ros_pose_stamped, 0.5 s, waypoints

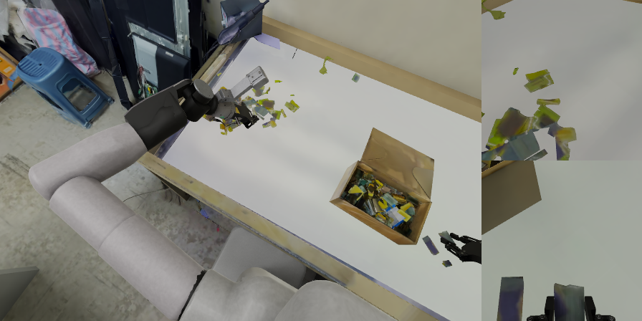R 441 -406 16, 36 44 -82, 77 -64 0, 30. L 490 312 81, 52 -42 -74, -63 -78 0, 2. Camera 108 162 747, 31 17 -94, 49 -87 1
right_pose: {position: {x: 0.4407, y: -0.4060, z: 0.0159}, orientation: {x: -0.863, y: -0.405, z: -0.271, w: 0.130}}
right_gripper: {position: 0.0296}
left_pose: {position: {x: 0.4897, y: 0.3116, z: 0.0809}, orientation: {x: 0.880, y: -0.313, z: 0.337, w: 0.121}}
left_gripper: {position: 0.0022}

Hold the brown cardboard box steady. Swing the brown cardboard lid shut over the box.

right_pose: {position: {x: 0.4398, y: -0.4040, z: 0.0406}, orientation: {x: -0.862, y: -0.407, z: -0.272, w: 0.131}}
right_gripper: {position: 0.0391}
left_pose: {position: {x: 0.4903, y: 0.3100, z: 0.1054}, orientation: {x: 0.879, y: -0.315, z: 0.338, w: 0.121}}
left_gripper: {position: 0.0024}
